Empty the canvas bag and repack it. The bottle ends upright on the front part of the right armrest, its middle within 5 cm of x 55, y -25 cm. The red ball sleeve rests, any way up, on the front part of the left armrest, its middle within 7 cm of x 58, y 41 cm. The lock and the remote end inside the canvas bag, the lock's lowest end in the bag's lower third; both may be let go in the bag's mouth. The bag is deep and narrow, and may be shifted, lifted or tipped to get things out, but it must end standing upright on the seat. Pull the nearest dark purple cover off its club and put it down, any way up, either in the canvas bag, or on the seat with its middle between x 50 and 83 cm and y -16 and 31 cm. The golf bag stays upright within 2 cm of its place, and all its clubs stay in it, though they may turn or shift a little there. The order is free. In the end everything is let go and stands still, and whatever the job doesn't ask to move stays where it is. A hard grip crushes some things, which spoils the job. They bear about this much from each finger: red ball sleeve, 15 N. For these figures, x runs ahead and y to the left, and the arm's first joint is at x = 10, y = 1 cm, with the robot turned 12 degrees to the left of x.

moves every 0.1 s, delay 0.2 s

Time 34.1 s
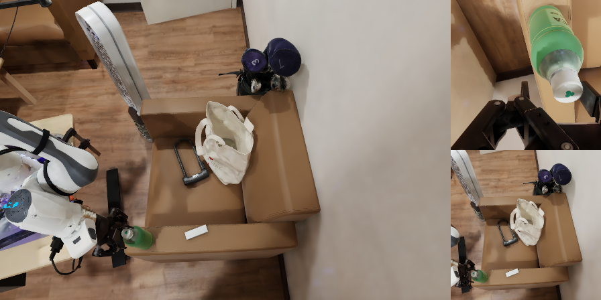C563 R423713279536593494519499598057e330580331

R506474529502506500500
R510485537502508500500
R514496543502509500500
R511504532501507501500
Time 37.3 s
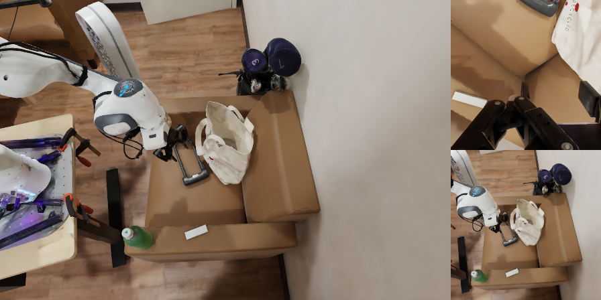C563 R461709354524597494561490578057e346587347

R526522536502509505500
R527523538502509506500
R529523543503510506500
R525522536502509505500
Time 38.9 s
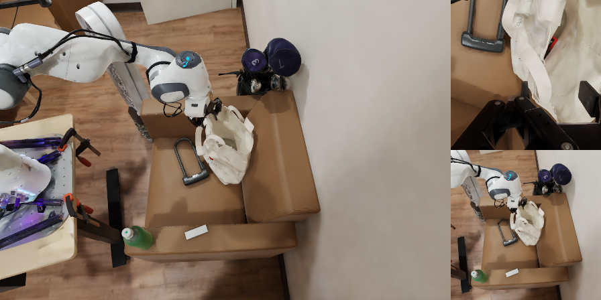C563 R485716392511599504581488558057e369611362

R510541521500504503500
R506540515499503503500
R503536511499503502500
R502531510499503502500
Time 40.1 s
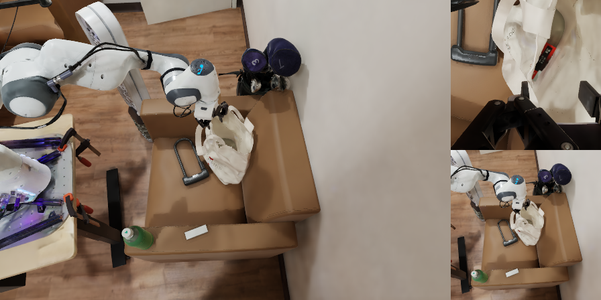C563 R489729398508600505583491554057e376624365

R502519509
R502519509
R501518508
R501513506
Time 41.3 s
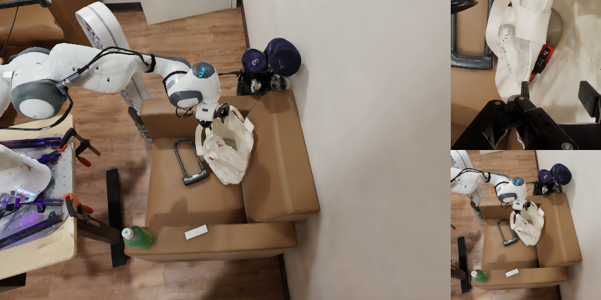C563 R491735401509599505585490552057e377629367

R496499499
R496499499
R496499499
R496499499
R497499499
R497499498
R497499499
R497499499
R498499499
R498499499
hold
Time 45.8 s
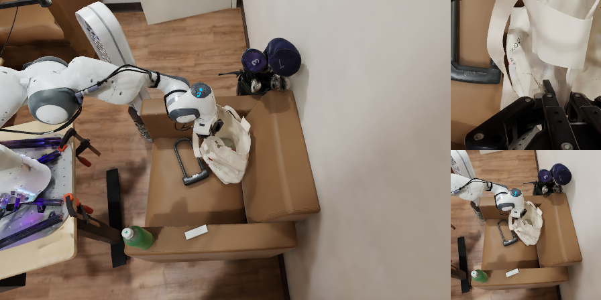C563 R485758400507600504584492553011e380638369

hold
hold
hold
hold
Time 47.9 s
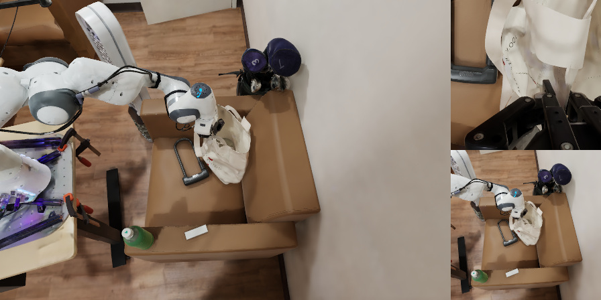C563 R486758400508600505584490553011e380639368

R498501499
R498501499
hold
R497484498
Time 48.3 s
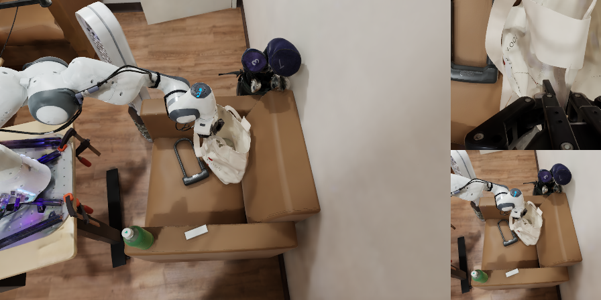C563 R486758400508600505584490553011e380638368

R496467496
R495451494
R493440493
R490438487500499501490
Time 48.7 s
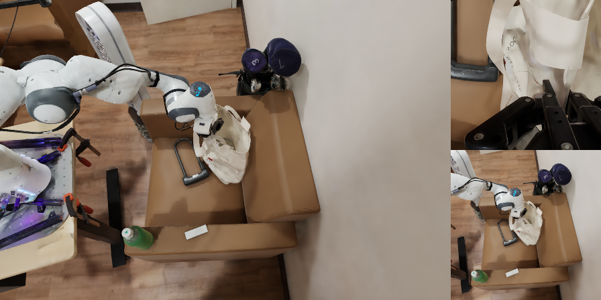C563 R486755399509600505584490554011e379635368

R487439483499497502490
R483450473499493502490
R480460465499490502490
R482473470500491502490
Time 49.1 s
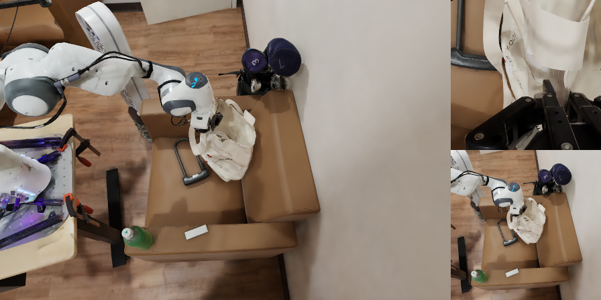C563 R485740396509599505582489556010e376624366

R481481466500489502490
R482486465501487501490
R483488465501486500490
R485488463502485499490
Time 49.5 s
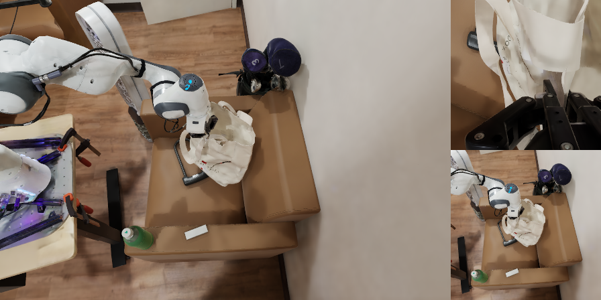C563 R480733385507600505576492565010e372615361

R485487461502485499490
R487486464502485499490
R487486463502485499491
R487487462502484498491
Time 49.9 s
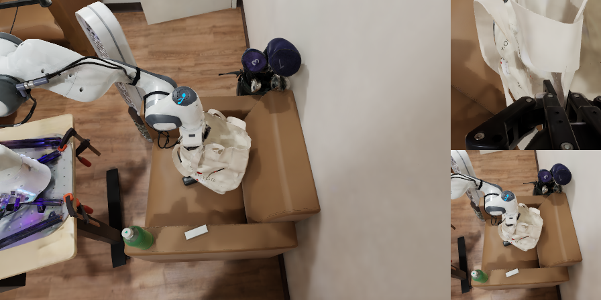C563 R474733372505600505564493576009e370609355

R488488465501486498491
R488489463501486498491
R488490462501485498491
R490490466502486498491
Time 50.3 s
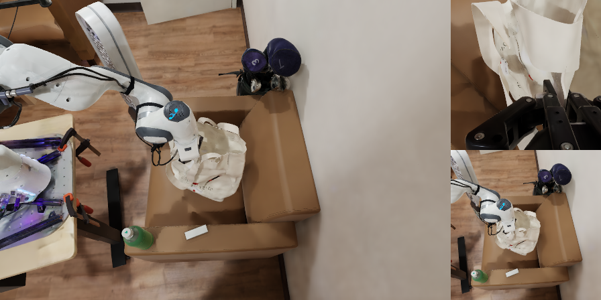C563 R469732360503600507551493586009e367604349

R489492463502486498491
R489492461501486498491
R492493465501488498491
R491493464501487498491
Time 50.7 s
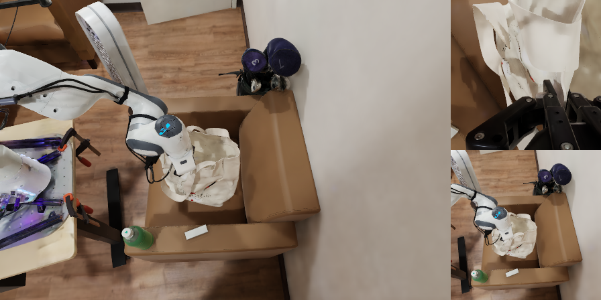C563 R463732348502600508536492593009e365601344

R491494463501486498491
R493493466501488498491
R493493463501488498491
R493493461501487498491
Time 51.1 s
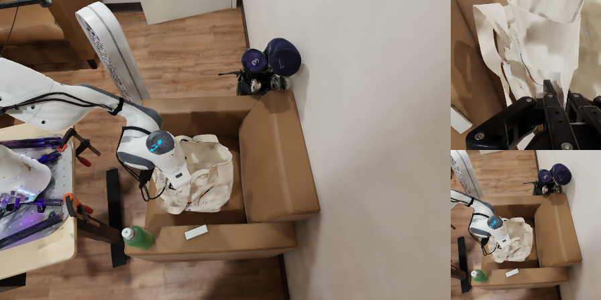C563 R458733336500600508521492597009e363599339

R495493465501488497491
R495495463501487497491
R495497461501487497491
R498496469501490498491
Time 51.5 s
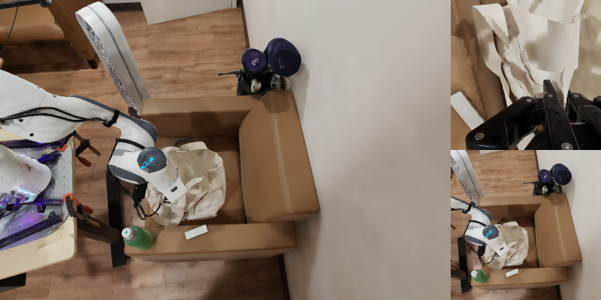C563 R452734325498600509507492599009e361597334

R501503471500492497491
R504510473500493497491
R507521478500496497491
R511528481500498497491
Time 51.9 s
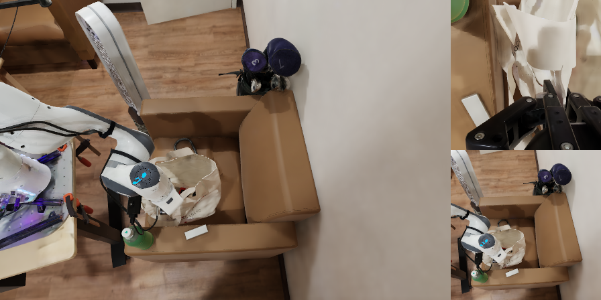C563 R448736317497600509495490599009e361597330

R514526484
R517526487500502497491
R519523488500502497491
R520519489500503497491
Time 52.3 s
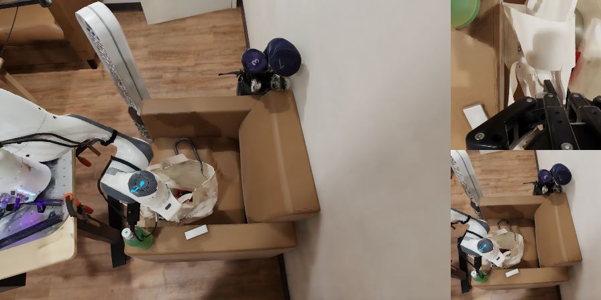C563 R445743314497600509490490599009e363599328

R521516489500503497491
R522511490500503497491
R522511492501503498491
R521513493501503498491
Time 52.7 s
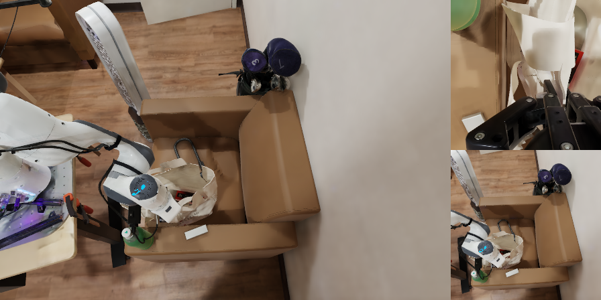C563 R444748313497600509490491599009e365602327

R521515493501503498491
R520517493501503498491
R520517494501503498491
R519515494501503498491
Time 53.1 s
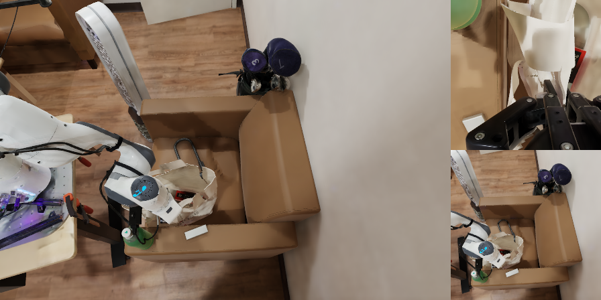C563 R445750312497600508490491599009e366603327

R519512494501503498491
R519510495501503498491
R518509495501503498491
R518508495501503498491
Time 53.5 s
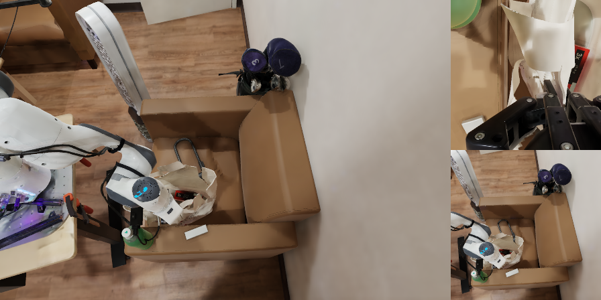C563 R445752312497600508490492599009e368605327

R517508495501502498491
R514505496
R511503498
R507500500
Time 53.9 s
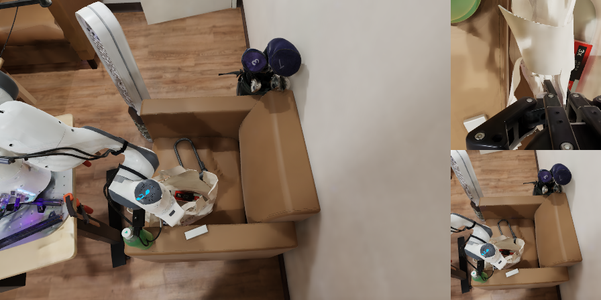C563 R448754311498600509491491599008e369606326

R503498501
R501496501
R500496501
R500496501
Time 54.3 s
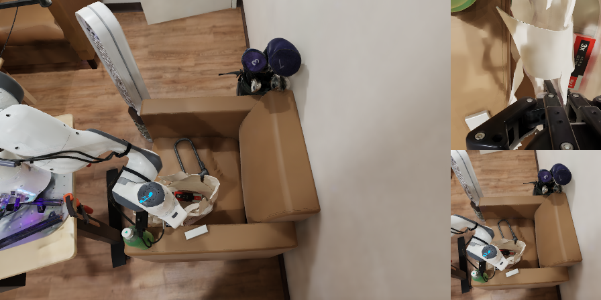C563 R450755310499600509492491599008e371608326

R499496501
R499497501
R499497501
R499497501
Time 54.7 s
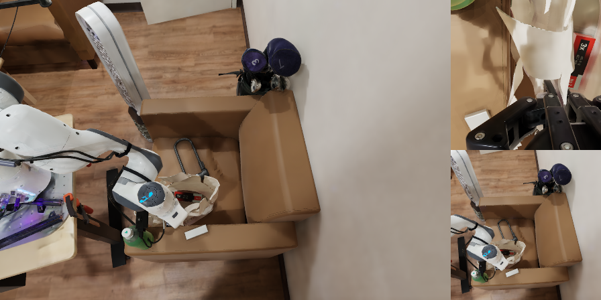C563 R450755310499600509492491599008e371608326

R498497501
R498497501
R498497501
R498498500
R497498500
R497499500
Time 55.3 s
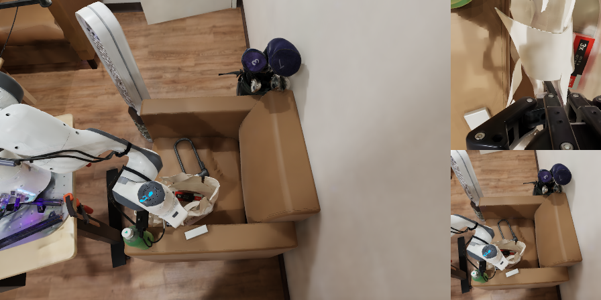C563 R451754311500600509491491599008e370608326

R497499500
R497500500
R497500500
R497500500
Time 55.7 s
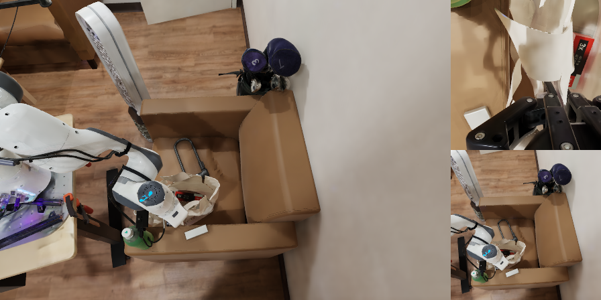C563 R451754311500600509491491599008e370608326

R497501499
R498501499
R498501499
hold
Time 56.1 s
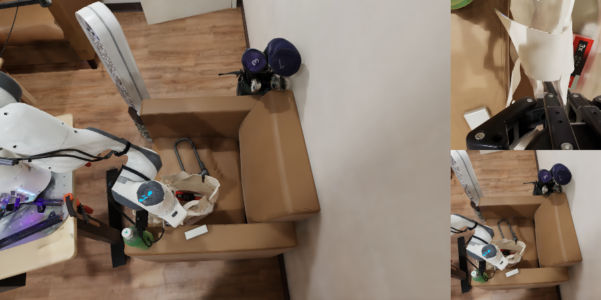C563 R450754311500600509491491599008e370608326

hold
hold
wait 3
R501500500500500500527
R501500500500500500527
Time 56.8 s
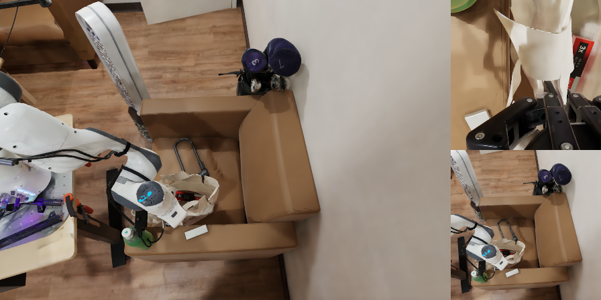C563 R450754310499600509492491599008e370607326

R501500500500500500526
R501500500500500500517
R501500500500500500509
hold
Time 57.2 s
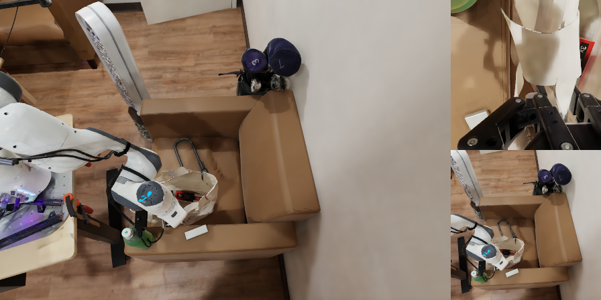C563 R450754310499600509492491599030e370607326

hold
hold
hold
hold
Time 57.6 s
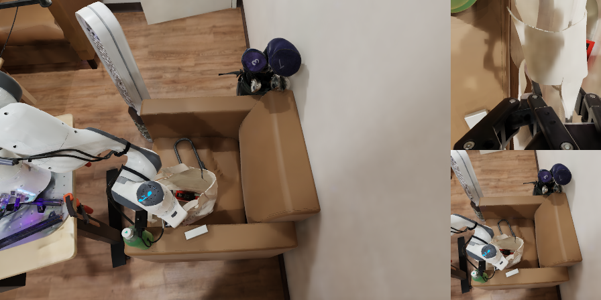C563 R450754310499600509492491599035e370607326

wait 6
R501482500
R501463500
R500447500
R497436500
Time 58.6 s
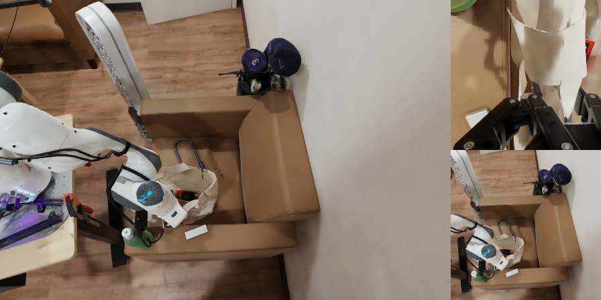C563 R450753310500600509491491599035e369606326

R498436504500500501478
R499442508500499502478
R506456516499496503481
R515469522499494504490
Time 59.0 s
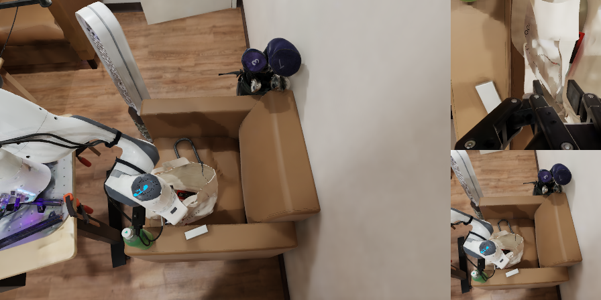C563 R453736310501600510491490599027e363600328

R515483517498495503500
R522490518498494503500
R527494519498494504500
R527497517498494504500
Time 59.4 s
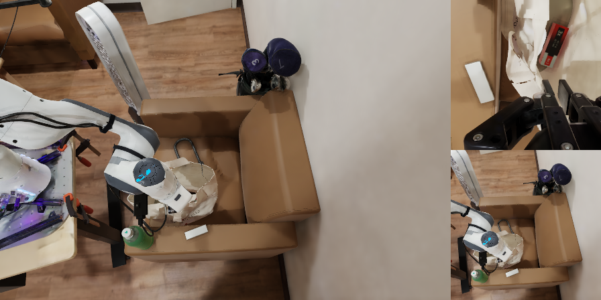C563 R457725317500599511486490598013e360596331

R531499518498494503500
R530502516498494503500
R528503514498495503500
R525503512498495503500
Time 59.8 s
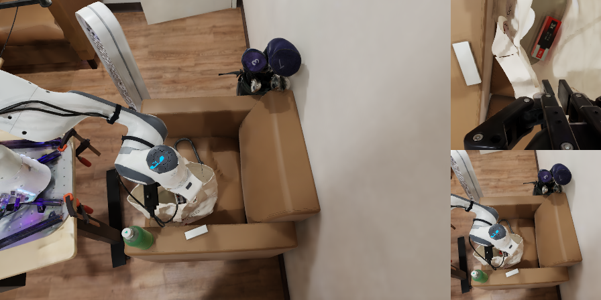C563 R464721324498599510479490597013e362598333

R519504507498497503500
R517506504498497503500
R514507503498498503500
R513508502498498503500
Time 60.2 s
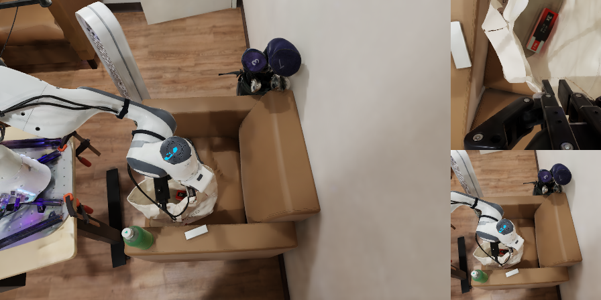C563 R470721328497599510475489596013e366602334

R512508503498498503500
R512508503498498502500
R512507503498498502500
R511507503498498502500
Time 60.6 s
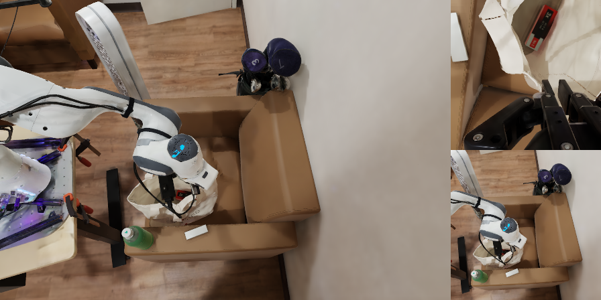C563 R473721330496599510473489596013e368604335

R509507500498499502500
R506506498498499502500
R504506497498500502500
R503506496498500502500
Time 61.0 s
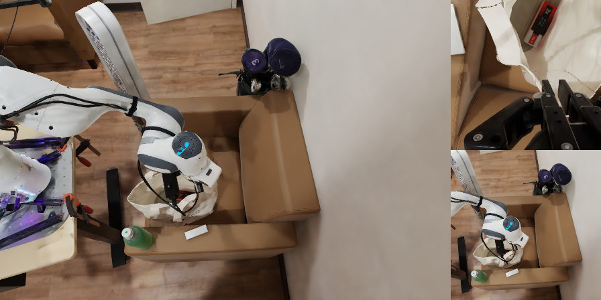C563 R475721332496599510471489595013e369606335

R503505497498500502500
R502505496498500502500
R502505497
R502504498
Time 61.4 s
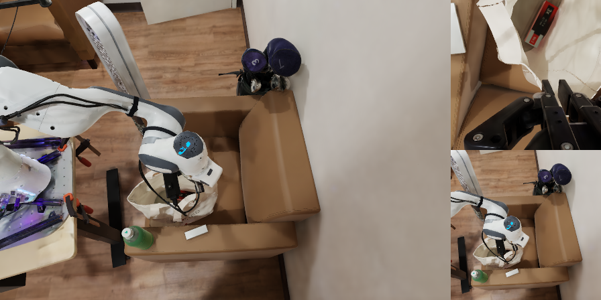C563 R475722332496599509471490595013e370606335

R502502499
hold
hold
hold
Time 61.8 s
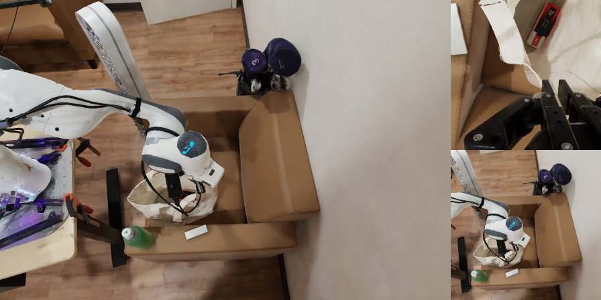C563 R476723331494600508471491595013e371608335

hold
hold
hold
hold
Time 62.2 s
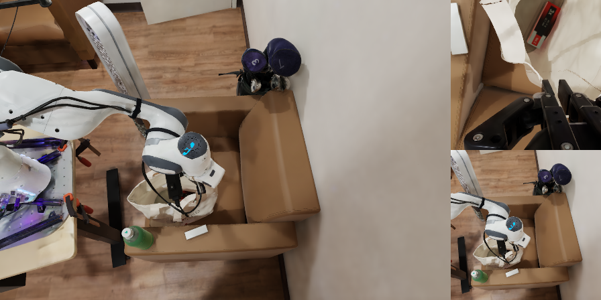C563 R477723331494600508472491595013e371608335

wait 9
R487506506500492500500
R475513512500484500500
R467521516500478500500
R465525517500475498500
R471532513501478497500
R477538508501481497500
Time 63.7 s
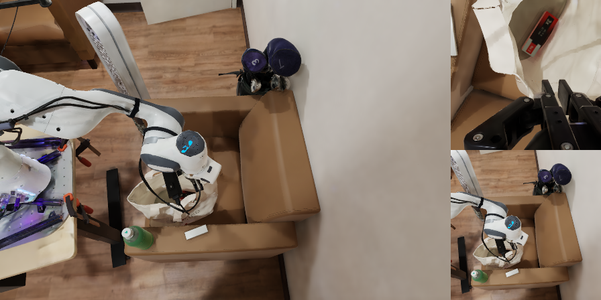C563 R471727334491599507459490591013e371607335

R486529503501487497500
R491533501501489497500
R495539501501489496500
R499535500501491496500
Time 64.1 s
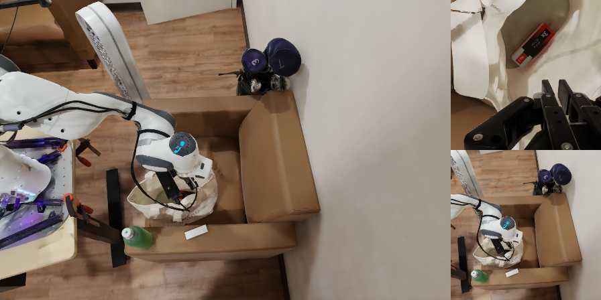C563 R463737338490599507445489583013e370607336

R497541502501491496540
R495544504501491497540
R497534503501493497540
R493533507501495497540
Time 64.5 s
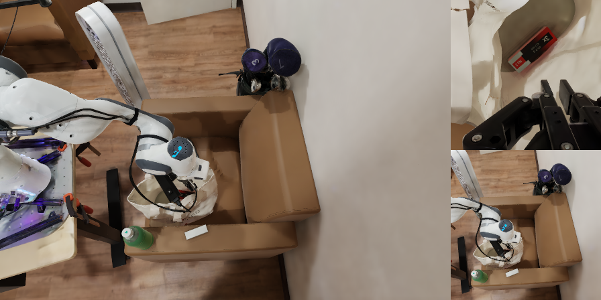C563 R461746339490599506438489578020e373609336

R490532510501497497537
R485534513500498497529
R482536515500498497520
R484540514500499497512
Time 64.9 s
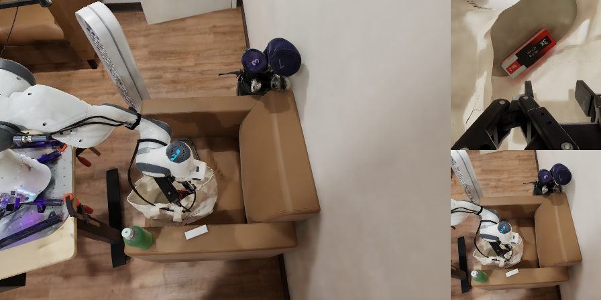C563 R457756341490599507435488575054e375613336

R487543513
R493546508
R497548505
R502547502500504498500
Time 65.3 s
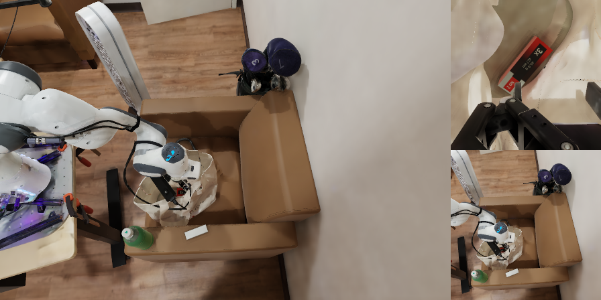C563 R451766345490599507434488574070e377616337

R507545501501506499500
R515537499503513501500
R521532498505519502500
R524527496506523503500
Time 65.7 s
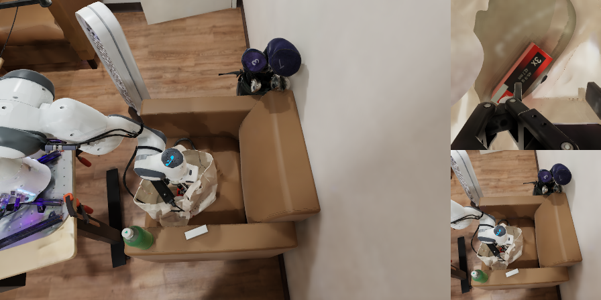C563 R448777346489599507436487576070e381624337

R524525494508526505500
R524523495509527506500
R524523496509528506500
R523525497507526505500
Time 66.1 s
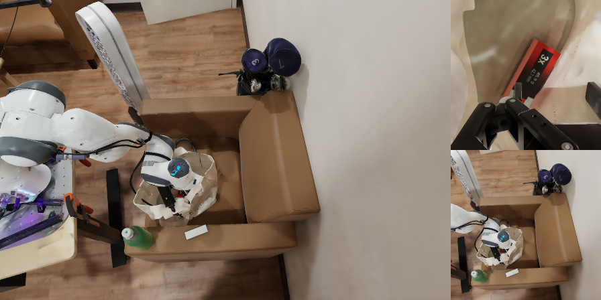C563 R452783345488598514453482587070e384631335

R521527498504525504500
R519531500499522502500
R516533501495520500500
R514533500491517499500
